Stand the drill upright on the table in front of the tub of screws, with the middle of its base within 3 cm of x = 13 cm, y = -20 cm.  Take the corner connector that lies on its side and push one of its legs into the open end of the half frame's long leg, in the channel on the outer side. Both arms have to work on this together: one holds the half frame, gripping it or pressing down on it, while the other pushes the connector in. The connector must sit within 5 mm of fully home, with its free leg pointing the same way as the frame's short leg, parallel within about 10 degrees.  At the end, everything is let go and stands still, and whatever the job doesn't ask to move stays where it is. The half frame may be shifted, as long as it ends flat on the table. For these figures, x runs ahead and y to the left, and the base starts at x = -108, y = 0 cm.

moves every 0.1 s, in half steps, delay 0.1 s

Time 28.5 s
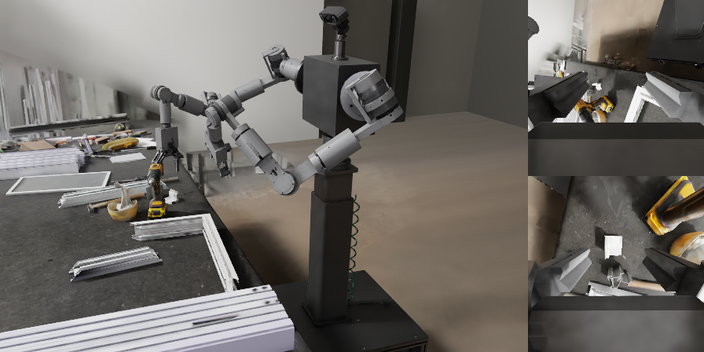C519 R401686758500600498439498421073e448626810 L461647678497570571545565438075e519631593 E500536

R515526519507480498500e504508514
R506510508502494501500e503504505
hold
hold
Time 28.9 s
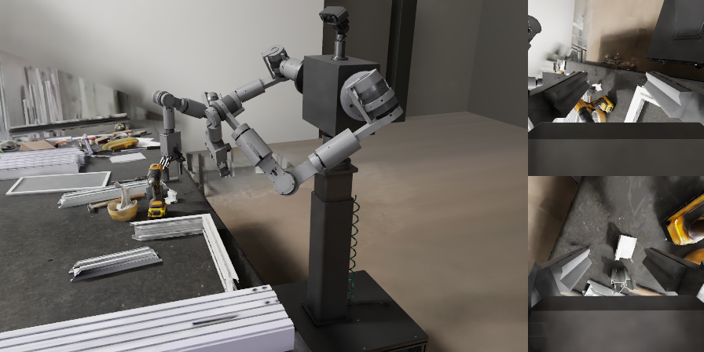C519 R403690760500600501447501415073e449627812 L461647678497570571545565438075e519631593 E500536

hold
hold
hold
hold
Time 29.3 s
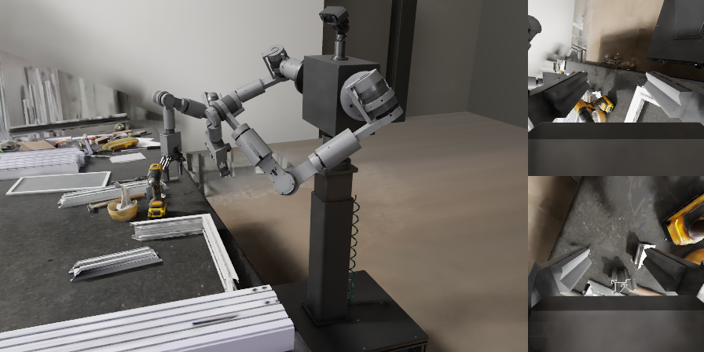C519 R403690760500600501447501416073e449628812 L461647678497570571545565438075e519631593 E500536

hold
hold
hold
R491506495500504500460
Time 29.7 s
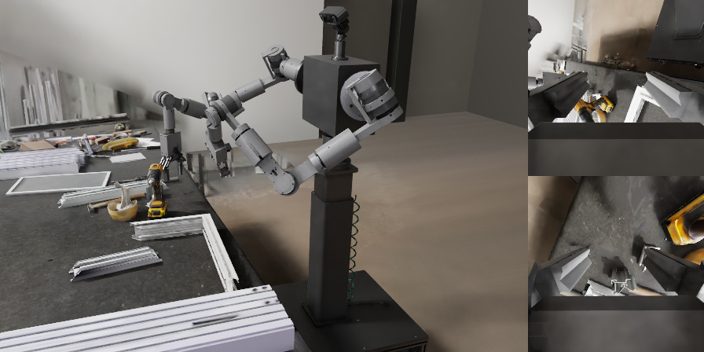C519 R403690760500600501446501416073e449628812 L461647678497570571545565438075e519631593 E500536

R484514491500510500460
R482518490500512500470
R484514491501508498490
R488516492501506498505
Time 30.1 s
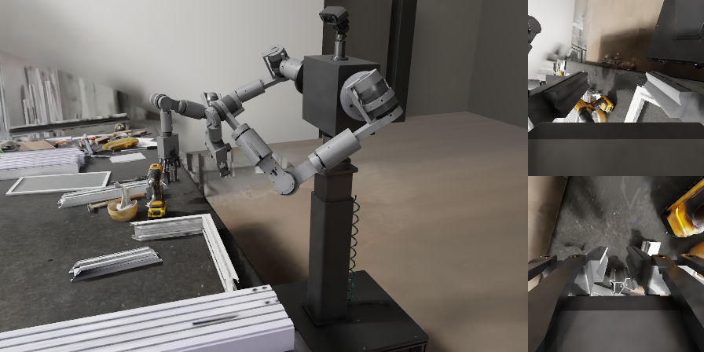C519 R400693759501600501440501420029e449627810 L461647678497570571545565438075e519631593 E500536

R488522492500506500500
R490524493500506500500
R490524493500506500500
R490524493500506500500e508508481
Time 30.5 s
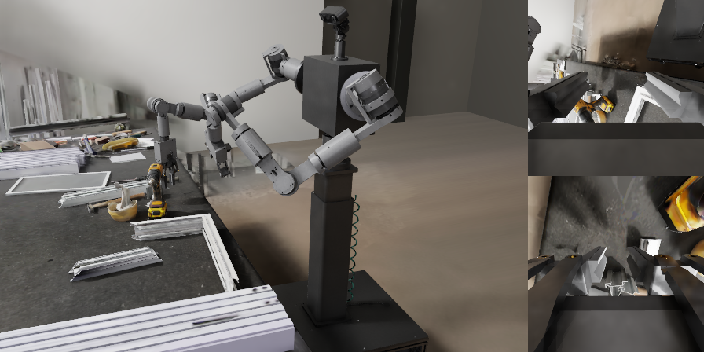C519 R397698758501600501437501423031e449627807 L461647678497570571545565438075e519631593 E500536

R489524495500506500500e508508480
R492522493500506500500
R497524497
R499526497
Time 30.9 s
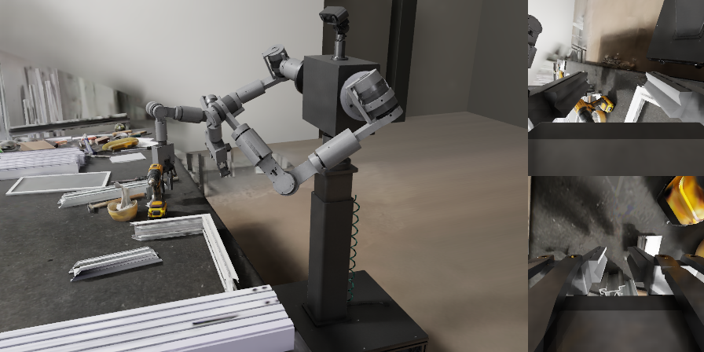C519 R395703756500600501433501426031e450628804 L461647678497570571545565438075e519631593 E500536

R501526498
R500526500
R500520500
R500508500500500500468
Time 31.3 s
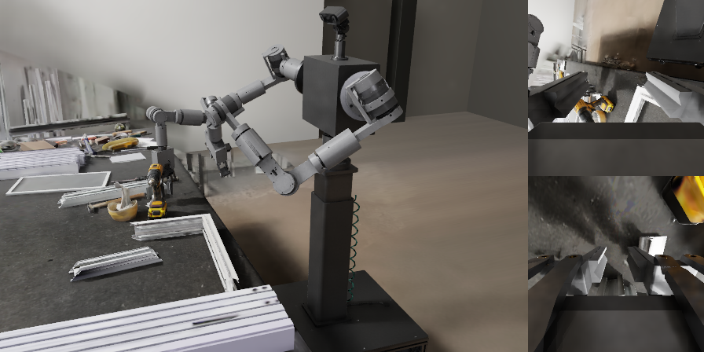C519 R395708756500600501433501426031e451629804 L461647678497570571545565438075e519631593 E500536

R500502500500500500468
R500500500500500500480
hold
hold
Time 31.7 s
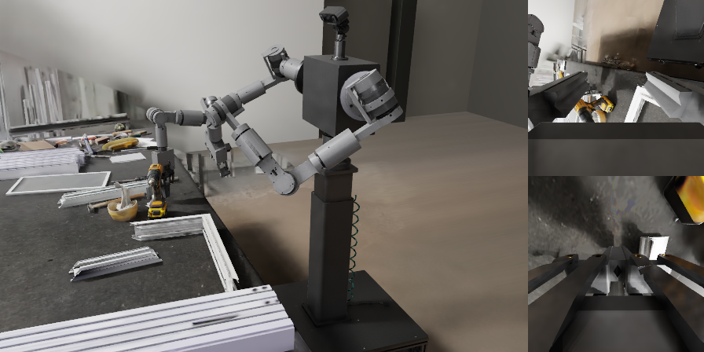C519 R395708756501600501433501426000e451629804 L461647678497570571545565438075e519631593 E500536

hold
R506490502
R513480504
R513480504
R515482505
R517482505
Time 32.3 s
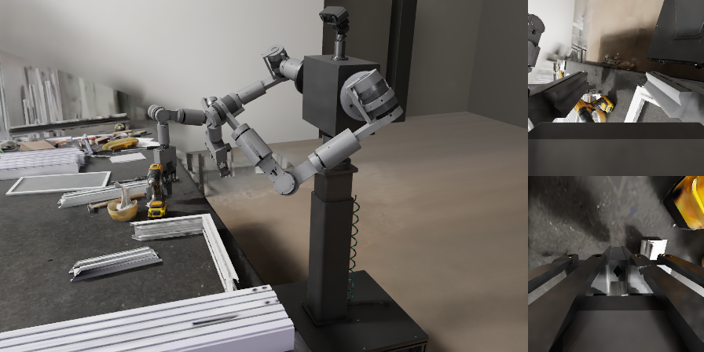C519 R397705756500600501434501425000e452630805 L461647678497570571545565438075e519631593 E500536

R519482508
R519482508e511514505
R519482506e512514502
R519482508
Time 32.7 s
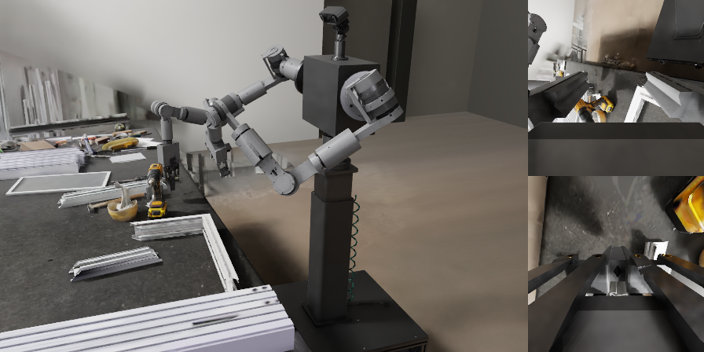C519 R401701758500600501433501426000e453632807 L461647678497570571545565438075e519631593 E500536

R515488505
R513488504
R519486506
R519484506
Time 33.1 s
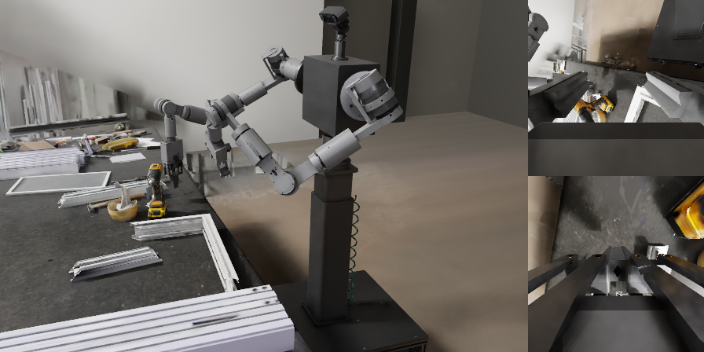C519 R406697759500600501433501425000e455633808 L461647678497570571545565438075e519631593 E500536

R511492504
hold
hold
hold
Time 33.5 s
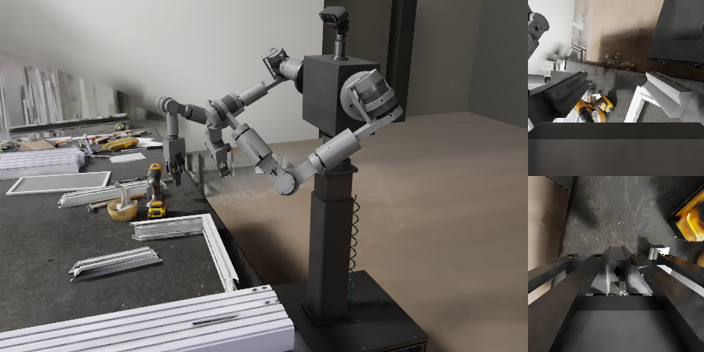C519 R407696759500600501433501425000e455634809 L461647678497570571545565438075e519631593 E500536

R489496496500500500540
R479492494498498499540
R476490490498496499540
R481492494500498500540
R481492494500498500533
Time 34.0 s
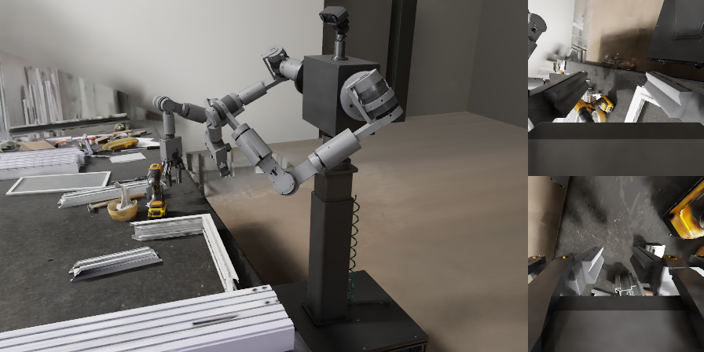C519 R403695758501600500435501424052e453631807 L461647678497570571545565438075e519631593 E500536

R477492493498498499521
R476492490498498499508
R480492492
R481492492
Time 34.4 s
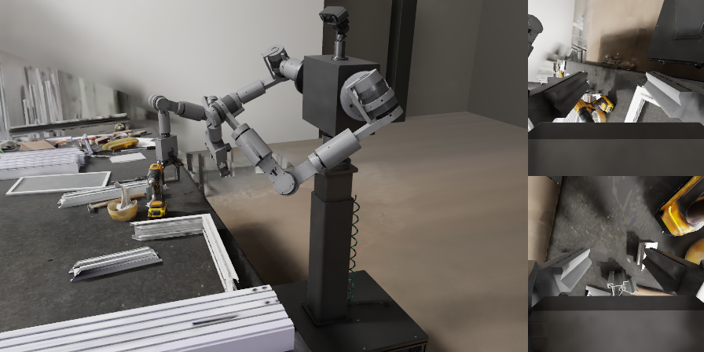C519 R399693757502600499436501423073e450628805 L461647678497570571545565438075e519631593 E500536

R483494495500498500500
R485494495
R485496493498498499500
R487496494
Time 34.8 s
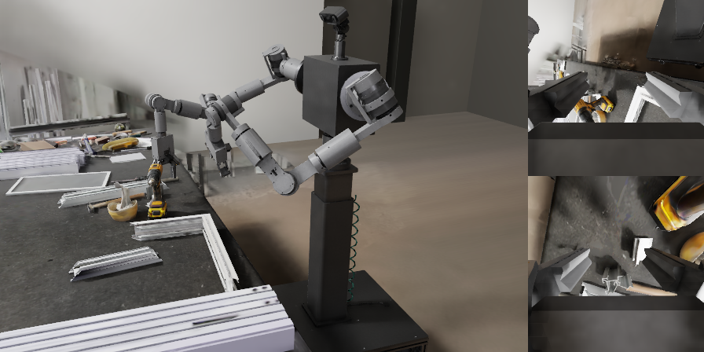C519 R395692756502600499437501423073e449625803 L461647678497570571545565438075e519631593 E500536

R489494496e500494481
R490496497e502494480
R493498496500498500500
R493498496
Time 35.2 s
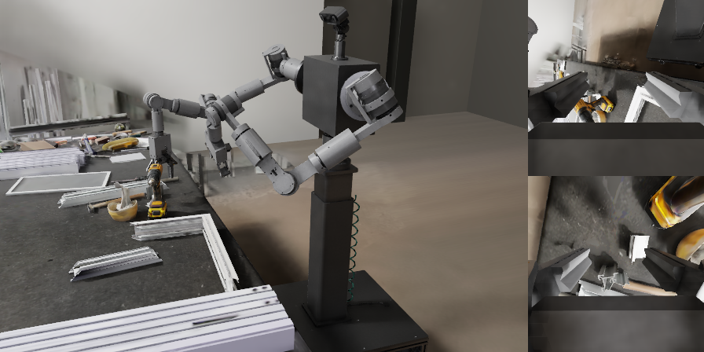C519 R393691755502600499437500422073e448624801 L461647678497570571545565438075e519631593 E500536

R492496498
R492498498
R492498498
R494498498
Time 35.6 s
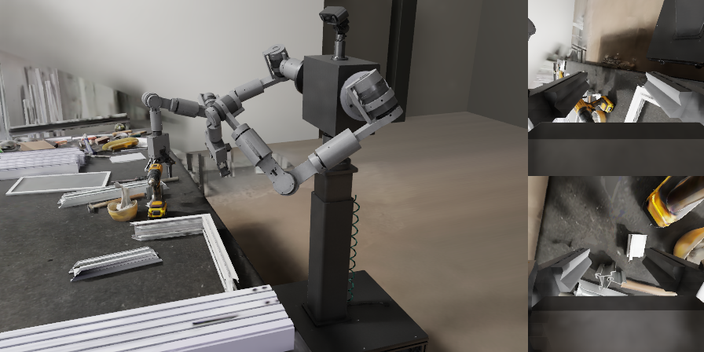C519 R391691755502600499437500422073e447622799 L461647678497570571545565438075e519631593 E500536

R494498498501498498500
R495498496
R493496496
R492498498
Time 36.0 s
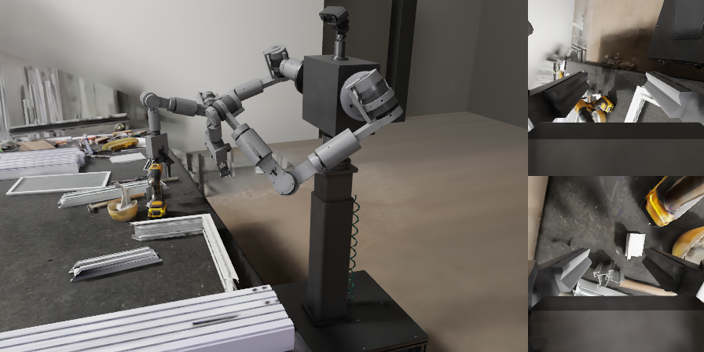C519 R390690754503600499438501422073e446620798 L461647678497570571545565438075e519631593 E500536

R494498498e504502489
R495498496e506502487
R495500496498498499500
R496498499
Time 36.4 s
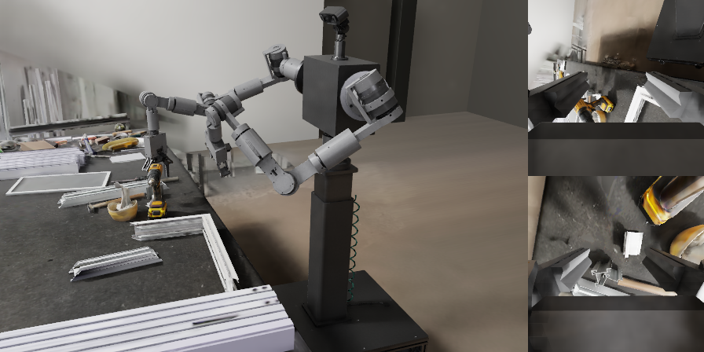C519 R389690754503600499439501421073e446619796 L461647678497570571545565438075e519631593 E500536

hold
hold
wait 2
R493510496500502500460
R488520492500504500460
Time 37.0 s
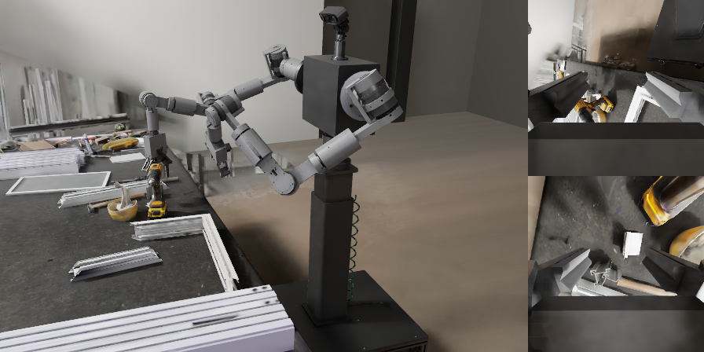C519 R388691753503600498438501421063e446619795 L461647678497570571545565438075e519631593 E500536

R488522490502504501471
R492516493502504501490
R494518494500504500505
R494524494
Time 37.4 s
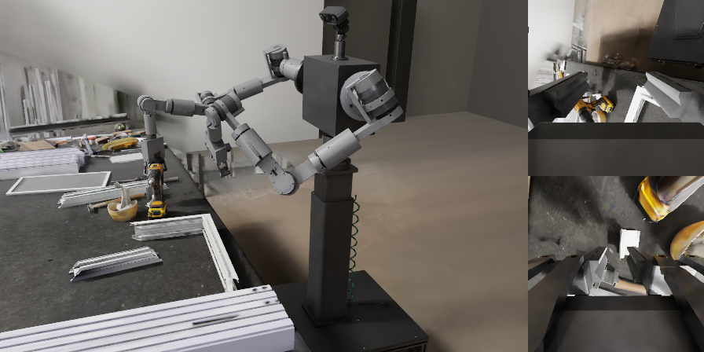C519 R386695752503600499436501423030e446617793 L461647678497570571545565438075e519631593 E500536

R493526496
R493524496500502500500
R494524494
R494526494500502500500
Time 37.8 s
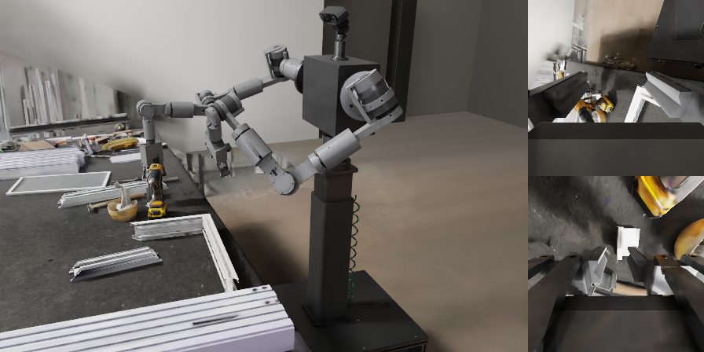C519 R384701751503600499435501424031e446616791 L461647678497570571545565438075e519631593 E500536

R495524496
R497524497
R499526497
R500528500e507506490
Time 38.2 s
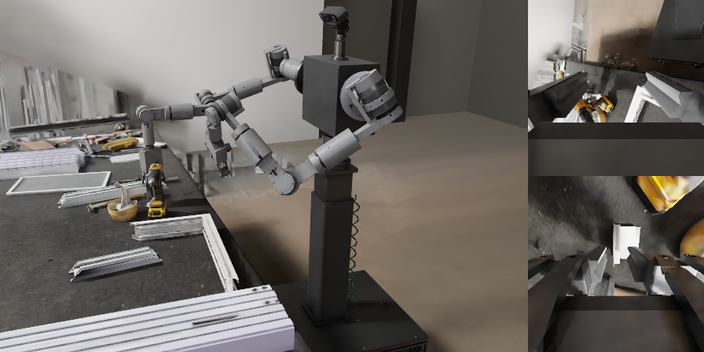C519 R384706750503600499434501424031e446615790 L461647678497570571545565438075e519631593 E500536

R500522500e509506492
R501508498500502500468
R500500500500502500468
R500500500500500500480
